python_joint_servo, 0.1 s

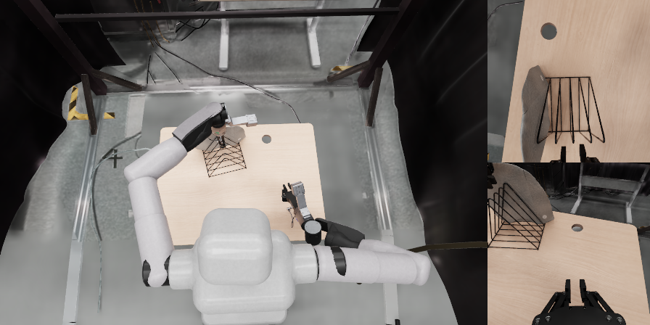R joints -25 75 -40 -130 50 -8 -40, 320 -203 159, 82 22 -53, 26 -97 0, 14. L joints -83 17 93 -66 -11 60 -74, 507 73 209, 0 0 -100, -97 -22 0, 20. Camera -8 6 1379, 34 -2 -94, -4 -100 1
right.servo_j([-0.433, 1.309, -0.695, -2.267, 0.875, -0.145, -0.690])
right.gripper.move(0.014)
left.servo_j([-1.442, 0.304, 1.624, -1.146, -0.184, 1.048, -1.293])
left.gripper.move(0.020)

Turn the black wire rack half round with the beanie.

right.servo_j([-0.432, 1.306, -0.695, -2.263, 0.873, -0.147, -0.689])
right.gripper.move(0.013)
left.servo_j([-1.417, 0.298, 1.622, -1.134, -0.184, 1.034, -1.269])
left.gripper.move(0.021)
